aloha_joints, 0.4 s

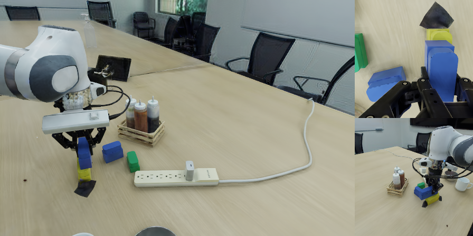R joints 0 27 23 -123 -16 148 -33, 514 232 88, -2 2 -100, -91 42 3, 32. Camera 371 -262 502, 63 57 -53, 70 -71 6
[-0.001, 0.477, 0.400, -2.155, -0.280, 2.580, -0.569, 0.36]

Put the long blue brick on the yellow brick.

[0.007, 0.429, 0.404, -2.212, -0.315, 2.596, -0.579, 0.00]
